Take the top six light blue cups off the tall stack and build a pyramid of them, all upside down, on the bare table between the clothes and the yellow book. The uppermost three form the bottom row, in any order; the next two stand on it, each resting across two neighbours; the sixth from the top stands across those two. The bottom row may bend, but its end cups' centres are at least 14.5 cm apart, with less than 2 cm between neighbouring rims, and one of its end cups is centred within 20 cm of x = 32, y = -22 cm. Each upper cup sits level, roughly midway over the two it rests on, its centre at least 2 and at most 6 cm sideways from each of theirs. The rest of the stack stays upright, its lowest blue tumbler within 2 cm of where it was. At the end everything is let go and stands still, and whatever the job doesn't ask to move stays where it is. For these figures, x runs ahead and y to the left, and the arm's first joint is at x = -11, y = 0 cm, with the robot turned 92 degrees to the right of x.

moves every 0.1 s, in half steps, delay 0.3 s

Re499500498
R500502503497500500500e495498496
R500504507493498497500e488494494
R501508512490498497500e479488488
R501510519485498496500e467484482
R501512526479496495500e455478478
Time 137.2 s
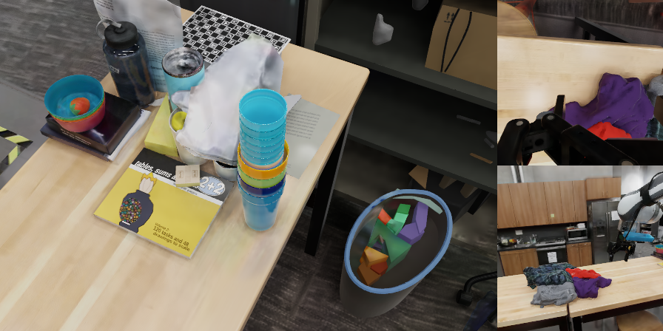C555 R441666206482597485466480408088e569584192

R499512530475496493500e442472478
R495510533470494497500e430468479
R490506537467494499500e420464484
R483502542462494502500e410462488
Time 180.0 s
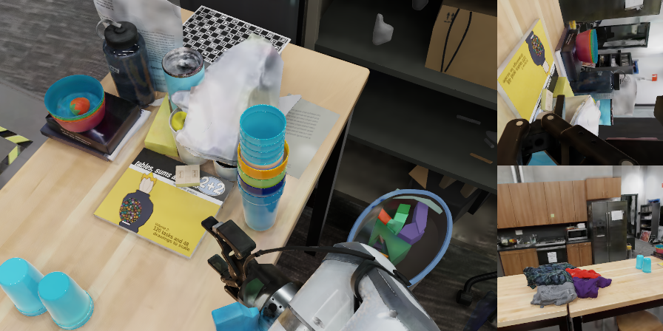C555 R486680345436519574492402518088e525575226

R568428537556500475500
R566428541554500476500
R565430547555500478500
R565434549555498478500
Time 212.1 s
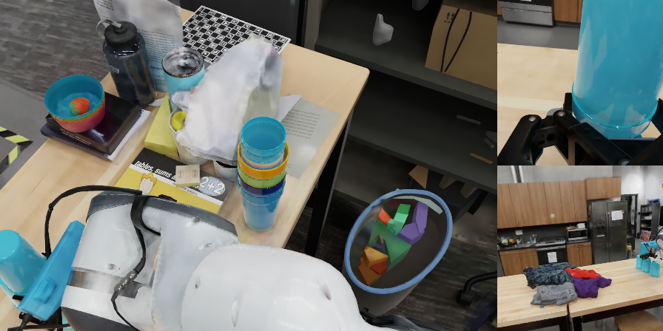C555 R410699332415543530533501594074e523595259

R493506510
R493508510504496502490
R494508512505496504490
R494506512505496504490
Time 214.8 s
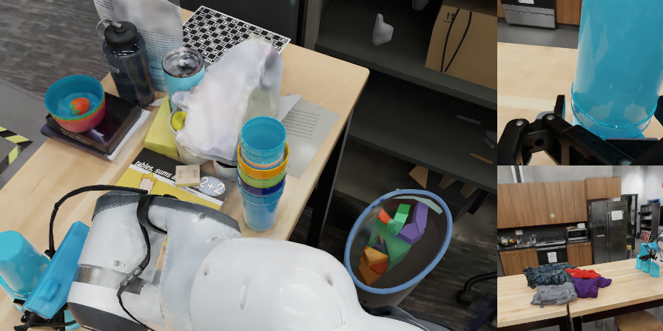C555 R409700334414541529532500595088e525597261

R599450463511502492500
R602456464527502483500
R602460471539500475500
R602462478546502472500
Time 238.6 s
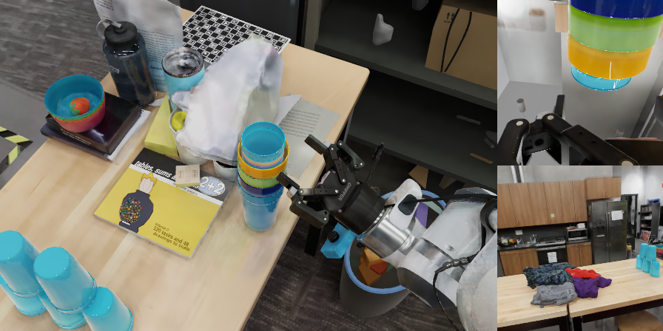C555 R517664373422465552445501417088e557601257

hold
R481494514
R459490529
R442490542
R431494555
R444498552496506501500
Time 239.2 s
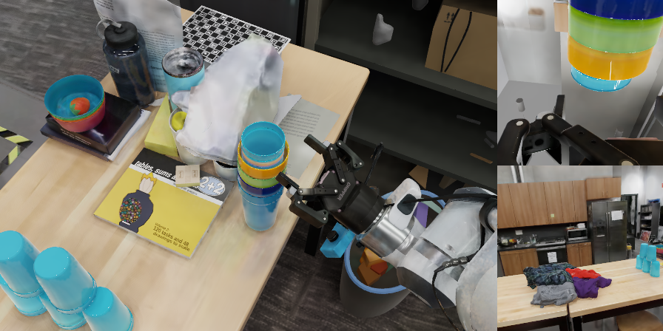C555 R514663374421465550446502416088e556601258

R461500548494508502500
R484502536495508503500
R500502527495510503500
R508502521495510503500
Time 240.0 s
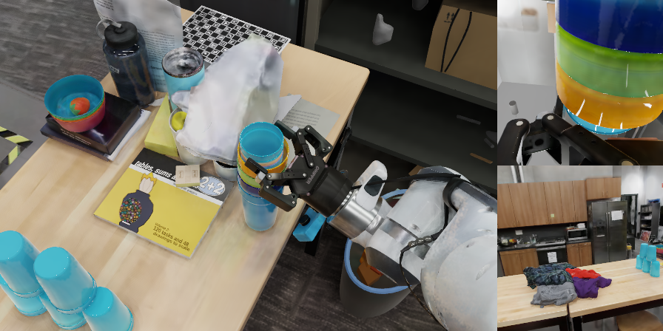C555 R504663380420466549447502415088e553603261

R503498508
R504498502498502501465
R504500499498502501465
R506500498498500501467
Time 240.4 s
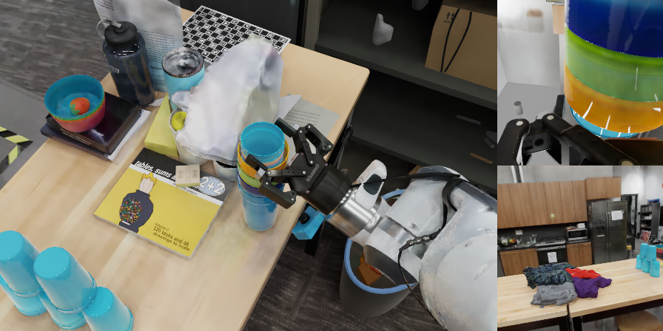C555 R504663382421466552445501416087e553603261

R502500496498500501478
R500500497498500501478e491496501
R499500496498500501478
R499478496
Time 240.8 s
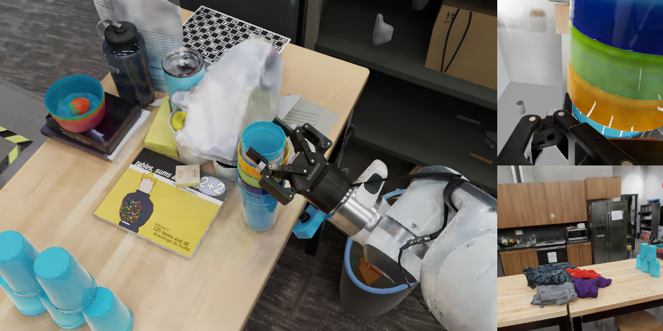C555 R505663382422466552444500417074e553603261

R497456495
R495416494
R496384491
R495364489
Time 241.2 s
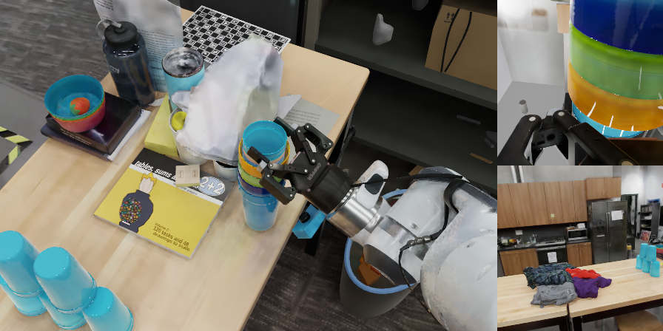C555 R506661383423465553444499417074e552601259

R492358486
R494388485
R494418485497500495490
R497456485
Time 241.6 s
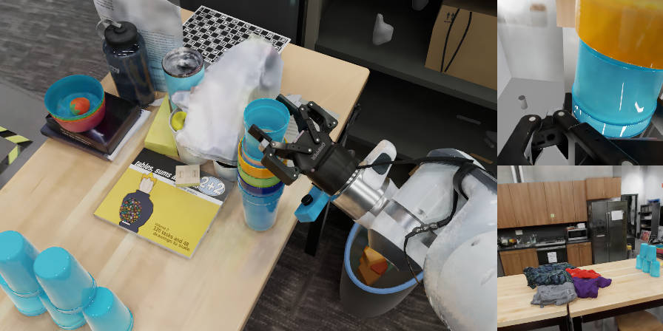C555 R506645384423463552445500417074e549596255

R498482487
R500496490
R501498492
R503496493
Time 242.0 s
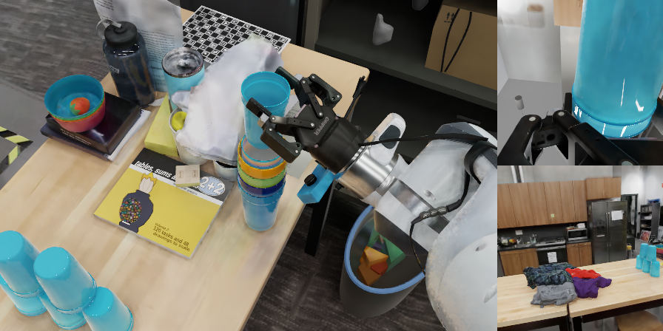C555 R505634383422465551445500416074e546590250

R501494494
R501494494
R499494496
R499496496
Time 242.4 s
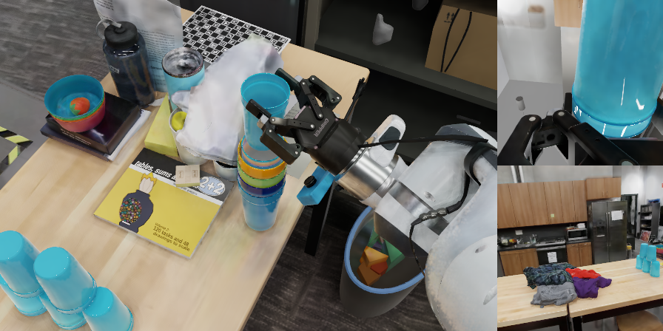C555 R505635382422465552445499416074e546590250

hold
hold
hold
hold
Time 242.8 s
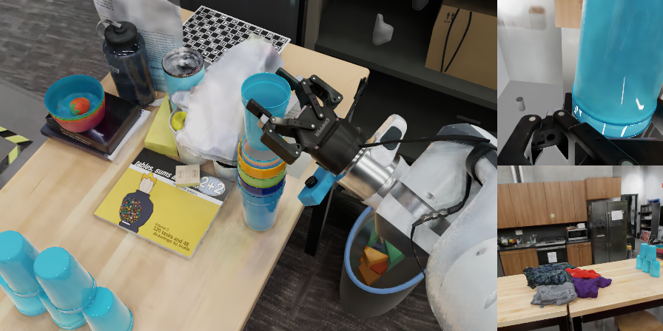C555 R505634381422466552445500417074e545589249

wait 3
R486498491486500508490
R472496481471500514490
R454492467458500520490
R443490455452500522490
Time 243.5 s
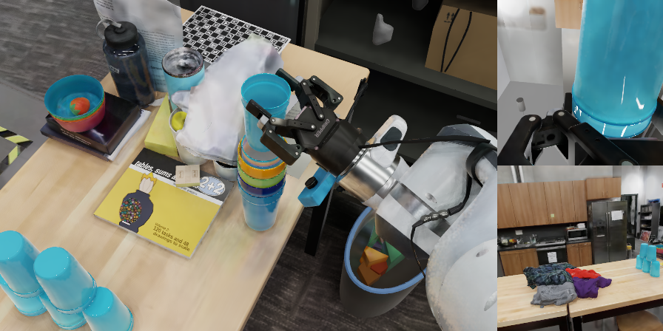C555 R505634381422466553445498417074e544588248

R439488446449500522490
R438490441448500520490
R438490441448500520490
R438492441446500521490
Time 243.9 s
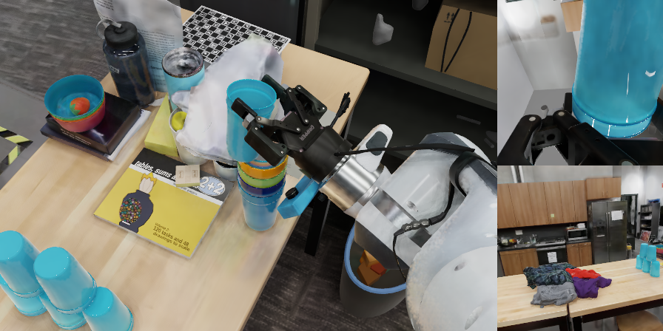C555 R497634378426469560447472420074e540584242

R438492444448500523490
R438492444448500523490
R437492447450500523490
R437492447450500523490
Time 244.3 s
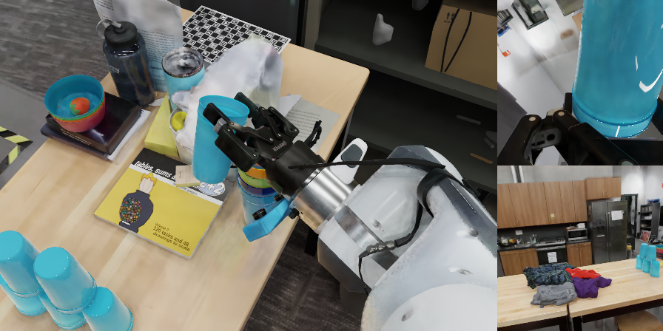C555 R487633371430479568453442433074e530577230

R437492449450500523490
R435492451450500523490
R436492452449500525490
R435492453450500526490
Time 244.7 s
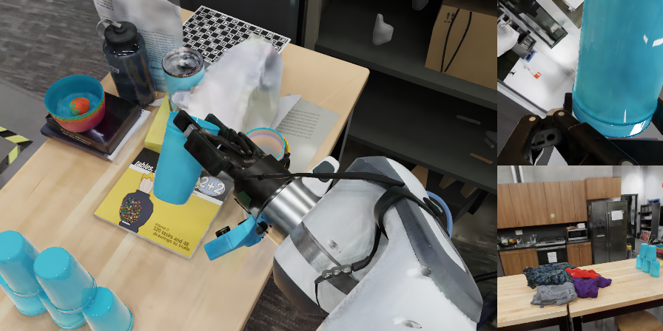C555 R478634365431488572460424449074e523574221

R436492455450500526490
R435494458451500525490
R434496459451500525490
R435496461451502528490
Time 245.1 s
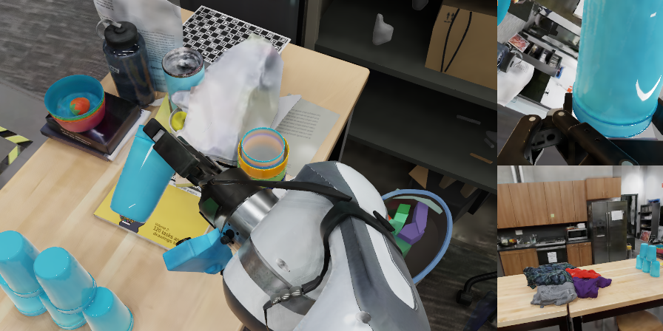C555 R468635358432499573471408472074e517573212

R433498462451502528490
R432500463451500528490
R431500466450500526490
R431502469450498526490
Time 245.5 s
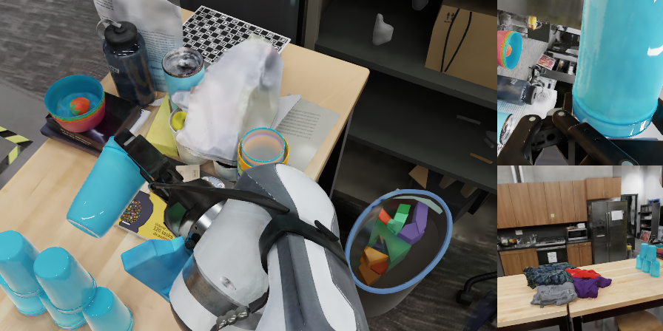C555 R458636352432510573483401498074e513573206

R427504471451498525490
R427506474451498525490
R427510474450496523490
R426512476449496525490
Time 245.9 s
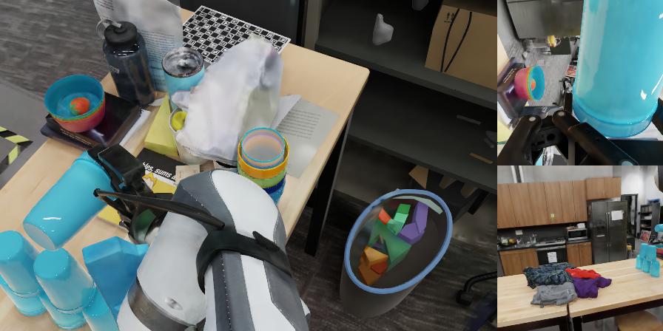C555 R448639344431520569499404527074e512573202

R426516479449496525490
R426522482450498526490
R425530485450496526490
R426536486447496526490
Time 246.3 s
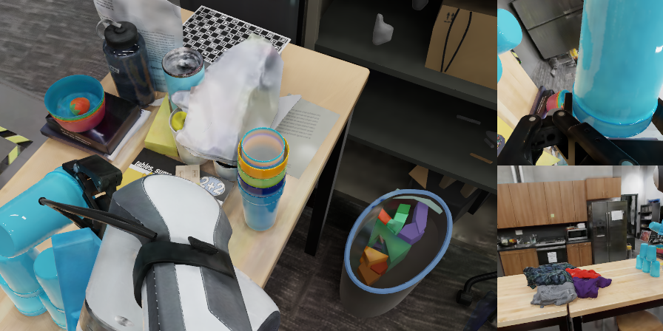C555 R440641339428527564510413548074e512573202

R429542490447496526490
R431544493447496526490
R434550493447496526490
R438554496447496526490
